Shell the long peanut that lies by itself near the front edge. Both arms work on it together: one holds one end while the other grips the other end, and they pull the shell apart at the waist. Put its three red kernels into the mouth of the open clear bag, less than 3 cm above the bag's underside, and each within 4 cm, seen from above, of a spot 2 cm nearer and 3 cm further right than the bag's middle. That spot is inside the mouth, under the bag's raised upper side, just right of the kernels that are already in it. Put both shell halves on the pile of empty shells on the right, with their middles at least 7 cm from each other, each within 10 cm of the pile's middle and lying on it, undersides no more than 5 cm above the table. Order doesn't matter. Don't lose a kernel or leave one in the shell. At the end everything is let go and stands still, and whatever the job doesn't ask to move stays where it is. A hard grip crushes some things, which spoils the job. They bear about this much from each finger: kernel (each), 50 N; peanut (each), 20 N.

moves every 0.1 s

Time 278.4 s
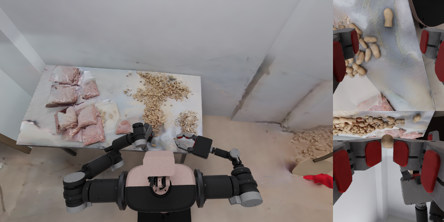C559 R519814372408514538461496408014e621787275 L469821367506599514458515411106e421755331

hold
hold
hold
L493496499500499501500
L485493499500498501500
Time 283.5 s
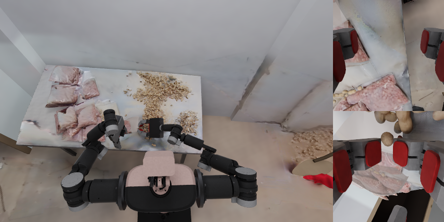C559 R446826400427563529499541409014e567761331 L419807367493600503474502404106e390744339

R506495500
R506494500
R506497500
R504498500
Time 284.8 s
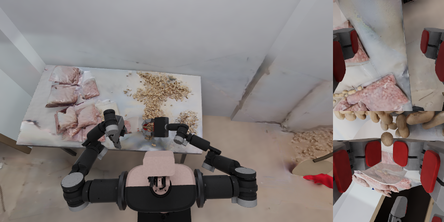C559 R457820400428562530495539408014e577768330 L419807367493600503474502404106e390744339

R549491511494511504500e525523486
R554493514493513505500e524522484
R554492515492514506500
R554492515492514505500
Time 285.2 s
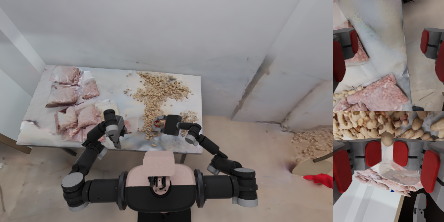C559 R480817406430561537475527407014e588776325 L419807367493600503474502404106e390744339

R554492515492514504500
R554492515493514505500
R556492515493514506500
R556498516494514506500
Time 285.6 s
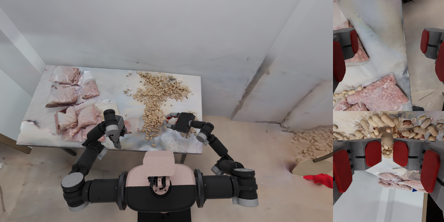C559 R503813414434560545454514412014e598779320 L419807367493600503474502404106e390744339

R555502517497513507500e515512480
R555508516499512508500e515514473
R555511517499512509500
R556512516500512508500
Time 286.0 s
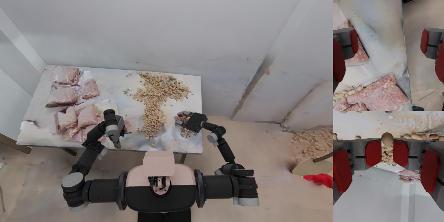C559 R526816422436553555437505422014e606784311 L419807367493600503474502404106e390744339

R557511516500512508500
R549512514500510507500
R542513513500508505500
R528513508499504503500
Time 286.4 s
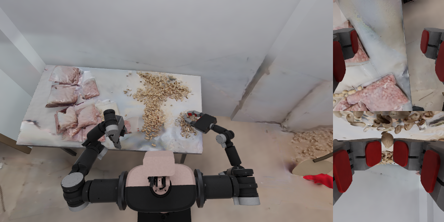C559 R544821428439547563428498431014e612785304 L419807367493600503474502404106e390744339

R517513504
R510508503500501500510e499500499
R506505502500501500510e496501499
R501502501500500501513
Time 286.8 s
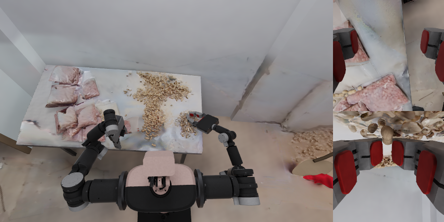C559 R548824429439547564427497432025e613785304 L419807367493600503474502404106e390744339

R500500500500500500515
R501497499500500500516
R501494499501500500520
R502490497501500500521
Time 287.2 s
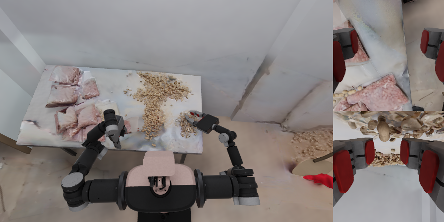C559 R548822429439546564427498432053e614785303 L419807367493600503474502404106e390744339

R503488495500500500516
R500487489500499500524
R496486483500497500519
R493488476501496500525
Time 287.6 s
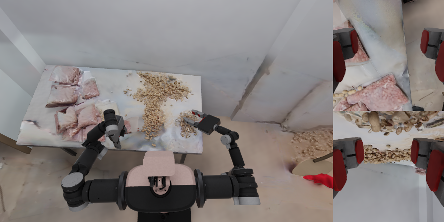C559 R548817423437546563429498430087e616785301 L419807367493600503474502404106e390744339

R490488471501496501518
R491492476500497501513
R494495485501498500507
R497498493
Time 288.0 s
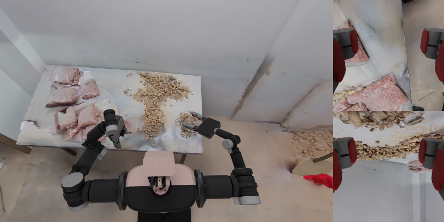C559 R545814415434545560431498427106e617787295 L419807367493600503474502404106e390744339

R499499498
hold
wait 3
R495501495500499501500
R490502491
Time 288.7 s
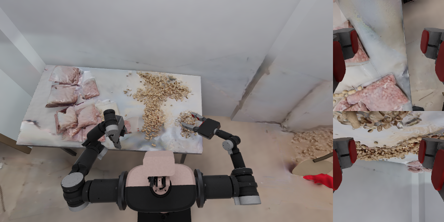C559 R544814413434545560432498427106e616787294 L419807367493600503474502404106e390744339

R479503482501497502500
R470503474501495503500
R462505466501494504500
R457505463502493505500
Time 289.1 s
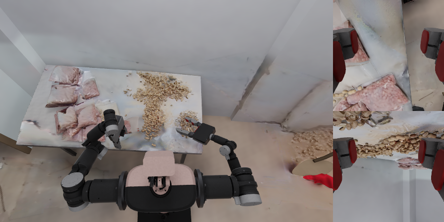C559 R530816401427540555438496421106e612790286 L419807367493600503474502404106e390744339

R455506461501493505500
R457506461501494504500e475507473
R457505462502494505500e474505473
R456505463501494505500
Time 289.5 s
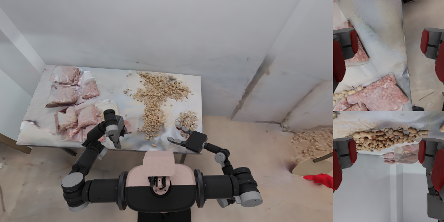C559 R514817386420534550446495416106e605792276 L419807367493600503474502404106e390744339

R460507468501495504500
R463508472502496503500
R466510477502496503500
R470511482502497502500
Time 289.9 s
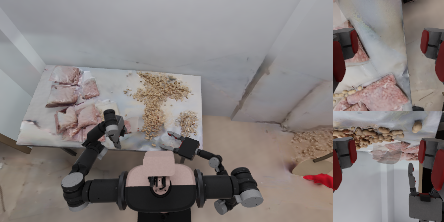C559 R497821372415528545452495412106e598793268 L419807367493600503474502404106e390744339

R471512483502498502500
R471511483502498502500
R475511486501498501500
R477509488501498501500
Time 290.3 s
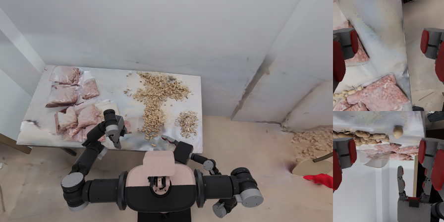C559 R486826366413525543455497411106e595792265 L419807367493600503474502404106e390744339

R484506491
R490504494501499501500
R496502498
hold
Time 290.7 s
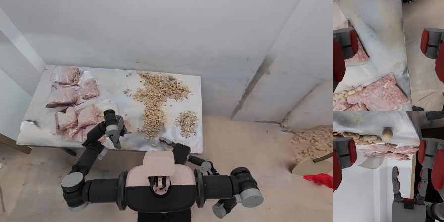C559 R482827363412524542456497410106e594792265 L419807367493600503474502404106e390744339

Re495499498
Re495499498
hold
hold
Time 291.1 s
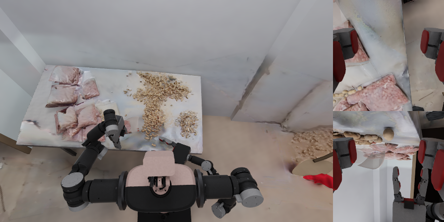C559 R482827364412524542456498410106e593792265 L419807367493600503474502404106e390744339

hold
hold
R499500500500500500495
R498501501500500500495
R497502501500500500486
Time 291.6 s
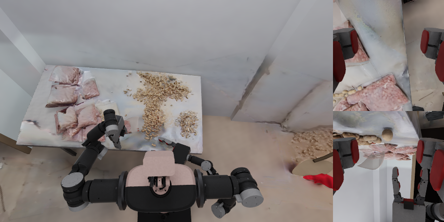C559 R482827364412524542456497410100e593792264 L419807367493600503474502404106e390744339

R496503501500500500485
R496503502500500500485
R496503502500500500490
R496502502500500500493
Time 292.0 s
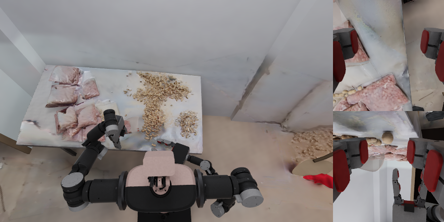C559 R480829364412524542456497410070e592792266 L419807367493600503474502404106e390744339

R496503502500500500484
R495503502500500500489
R495504502500500500494
R496504502500500500509
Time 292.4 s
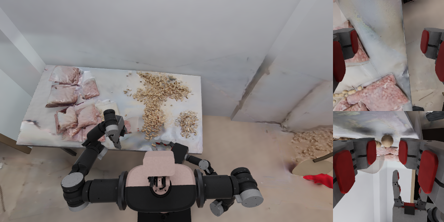C559 R479830365412524542456497410043e591793267 L419807367493600503474502404106e390744339

R497505501500500500494
R498503501
R499502501500500500496
R499501500500500500491
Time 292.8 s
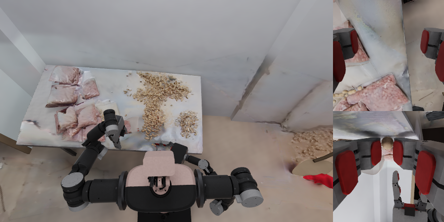C559 R477831365412523542456497410025e591793268 L419807367493600503474502404106e390744339

hold
R500500500500500500496
R500500500500500500495
hold
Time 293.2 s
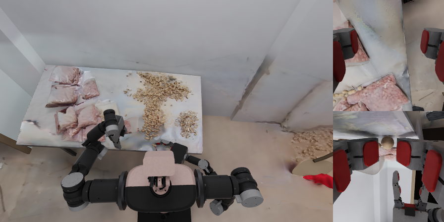C559 R478831366412523542456497410020e591793268 L419807367493600503474502404106e390744339

hold
R500500500500500500496
hold
R500500500500500500507
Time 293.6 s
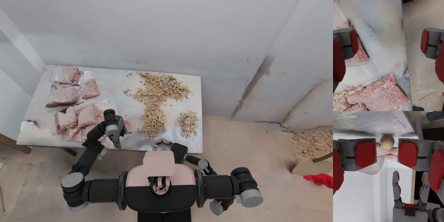C559 R477831366412523542456497410014e591793268 L419807367493600503474502404106e390744339

hold
hold
R500500500500500500505
hold
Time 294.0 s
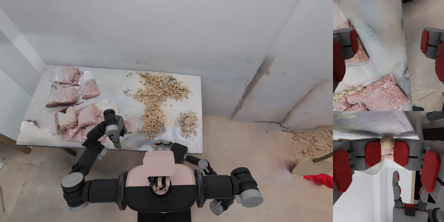C559 R477831366412523542456497410014e591793268 L419807367493600503474502404106e390744339

hold
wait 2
R500499500
R499498500
R499493501502500503500
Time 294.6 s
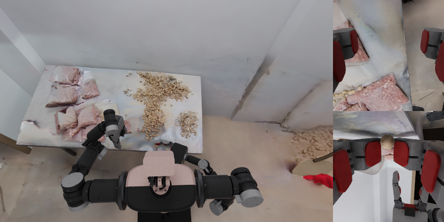C559 R477830366412522542456497410014e591793268 L419807367493600503474502404106e390744339

R499488502503500505500
R498486504502500505500
R495484507503500506500
R494482510504500508500
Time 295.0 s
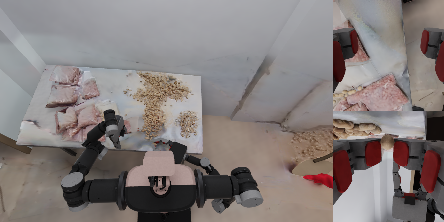C559 R476825367411514543456497410014e594793271 L419807367493600503474502404106e390744339

R494483511504500508500
R496486509503500506500
R497489507502500505500
R498495504
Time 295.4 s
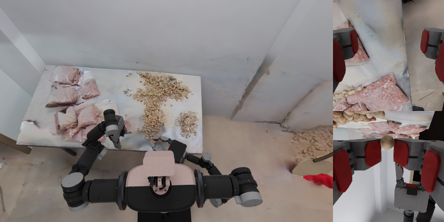C559 R474819371410503543457498410014e593793277 L419807367493600503474502404106e390744339

R500499502
hold
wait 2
R497499503500500499500
R495500507
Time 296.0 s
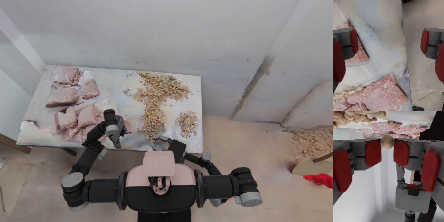C559 R473819372410503543457498410014e592793278 L419807367493600503474502404106e390744339

R490499513500500498500
R486500519500501497500
R485499520501500497500
R484499521501500496500
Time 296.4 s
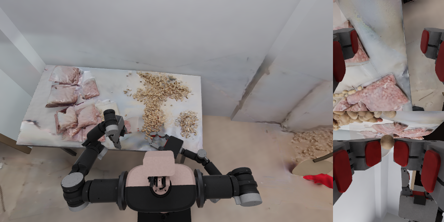C559 R468820378410507544456500410014e589793284 L419807367493600503474502404106e390744339

R484499522502501496500
R484499522502500497500
R484499522501500497500
R484498523501501496500
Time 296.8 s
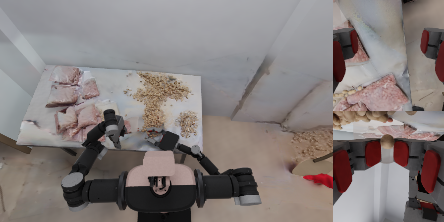C559 R461820389412512545455504411014e583791294 L419807367493600503474502404106e390744339

R483499520501500496500
R483500518501499496500
R482504514503498494500
R480506509504496492500
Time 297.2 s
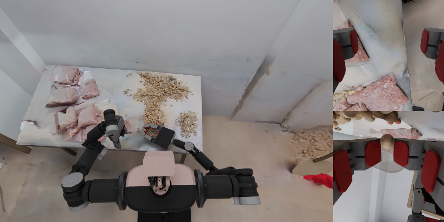C559 R453822396412518544458511410014e577786303 L419807367493600503474502404106e390744339

R479508505504495491500e495487526
R479507505505495491500e495485528
R480510503506494491500
R481510503505494491500
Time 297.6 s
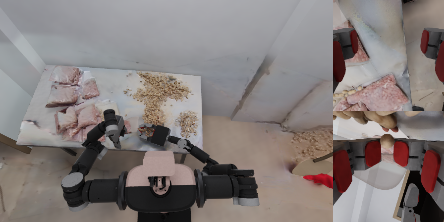C559 R445826397411526538467523408014e574780314 L419807367493600503474502404106e390744339

R486505503503496494500
R490502502502498496500
R495501501
Re503498505
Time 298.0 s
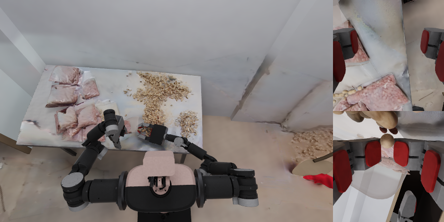C559 R441827398412530537471527408014e570776318 L419807367493600503474502404106e390744339

Re504499504
hold
hold
hold
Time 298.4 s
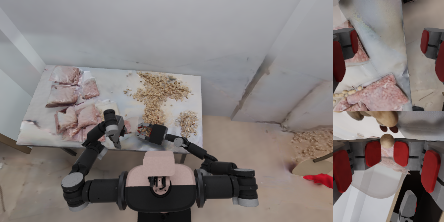C559 R441827398412530537471527408014e571776319 L419807367493600503474502404106e390744339

hold
hold
R499500500502499498500
R497501500503497497500
R495502500505495494500e498487515
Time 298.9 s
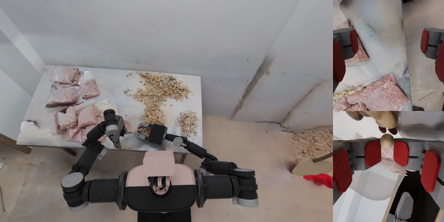C559 R440828398412532535475531408014e570773321 L419807367493600503474502404106e390744339

R493501501507494491500
R492501501509493490500
R492501501508493491500
R494501500505495491500
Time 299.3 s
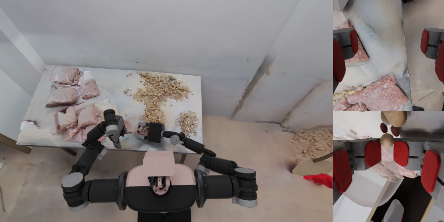C559 R438829398414541531489544411014e567767326 L419807367493600503474502404106e390744339

R496499501504496491500
R498499499503497492500
R501499500501498493500
R503500499500499493500
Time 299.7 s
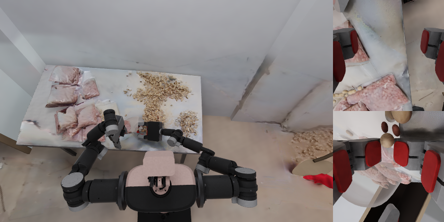C559 R437829398417548529497547412014e565764327 L419807367493600503474502404106e390744339

R503498500499500494500
R504497500500500494500
R506497500500501495500
R504497500500501497500
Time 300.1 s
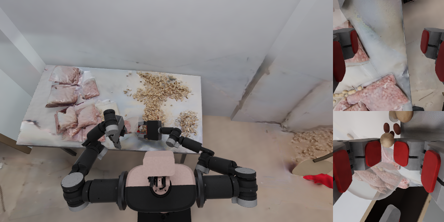C559 R439828398423556529500547411014e564764327 L419807367493600503474502404106e390744339

R502498500499500498500
hold
hold
hold
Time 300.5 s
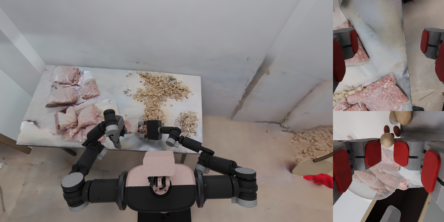C559 R440828398424558529501546411014e564763327 L419807367493600503474502404106e390744339

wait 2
R504498498
R508497497
R518495497499502500500
R526493496498503501500
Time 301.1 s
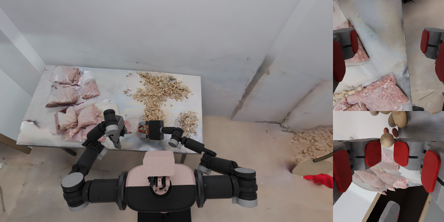C559 R445826397424558529499545411014e569768326 L419807367493600503474502404106e390744339

R539491499495506503500
R548489503492509504500
R555489505491511504500
R557488506490513505500
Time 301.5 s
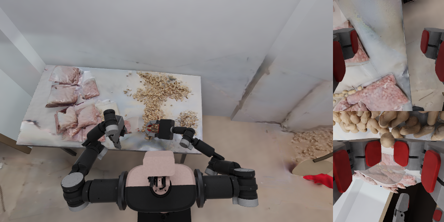C559 R466821398425557533484533407014e583777322 L419807367493600503474502404106e390744339

R558488506489513505500
R558487507489513505500
R558488507490513505500e520511485
R558491506491512505500e519510484
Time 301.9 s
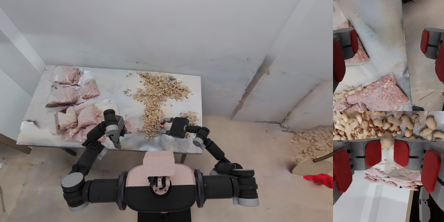C559 R491816402428558538465516408014e595782316 L419807367493600503474502404106e390744339

R556495505494510507500
R559503505496509507500
R561509505497508507500
R561509505498508507500
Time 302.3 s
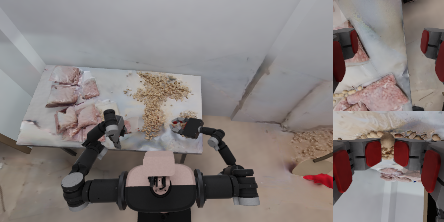C559 R512816404427553543453507412014e607785308 L419807367493600503474502404106e390744339

R560510504497508507500e527503472
R558509504498508507500e523500475
R547510504499506506500
R537513503498504503500
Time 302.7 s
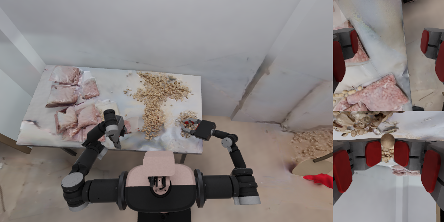C559 R535820407427547549444499417014e618786298 L419807367493600503474502404106e390744339

R524512502
R514511502
R507508501500500500513
R504504501500500500513
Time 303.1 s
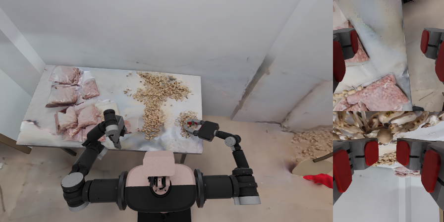C559 R542824407427547550443498418023e621784297 L419807367493600503474502404106e390744339

R502501500500500500513
R501499500500500500514
R501495499500500500518
R502492499500500500520
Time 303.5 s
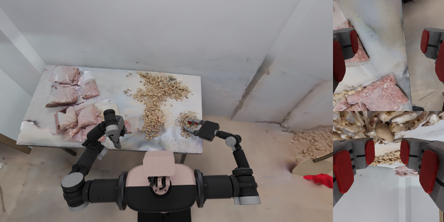C559 R542823407427547550443498418049e622784297 L419807367493600503474502404106e390744339

R506488497500500500521
R508484496500500500517
R519483493498499497519
R529482491496499494513
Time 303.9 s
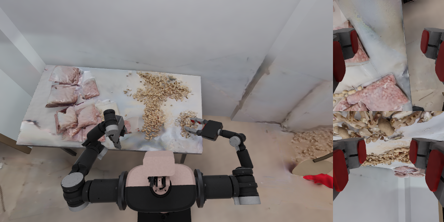C559 R549817404428551548443497418079e627781298 L419807367493600503474502404106e390744339

R539479490496499492516e522482511
R543480488495499492511e523478512
R543479490495499492514
R542480489495499492511
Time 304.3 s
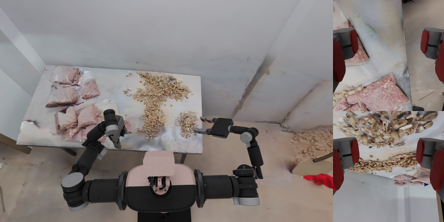C559 R566809400434562542445498417100e637772303 L419807367493600503474502404106e390744339

R530485493497499494508
R520490496498499496500
R510495498
R503498501
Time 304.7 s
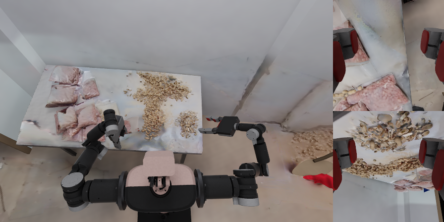C559 R574805398437567540445498416106e642765305 L419807367493600503474502404106e390744339

hold
hold
hold
hold
